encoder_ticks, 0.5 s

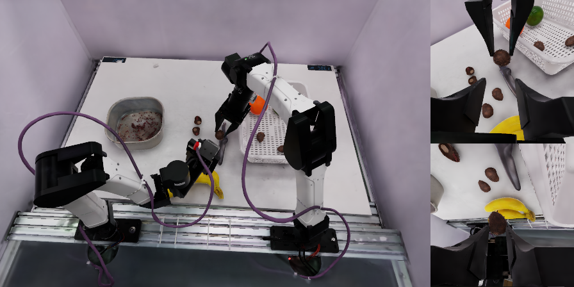R joints 30 116 108 -77 -16 59, 298 -42 145, -8 27 -96, -47 -86 -20, 28. L joints -68 93 25 65 -40 11, 245 -8 130, 88 -48 -4, -48 -85 -22, 50. Camera -164 -49 821, 52 3 -85, 5 -100 -1
2390,3373,3282,1167,1861,2719,28,1269,3103,2333,2784,1595,2173,50

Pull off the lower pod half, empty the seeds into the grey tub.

2399,3379,3271,1171,1856,2735,25,1274,3104,2333,2800,1605,2180,51
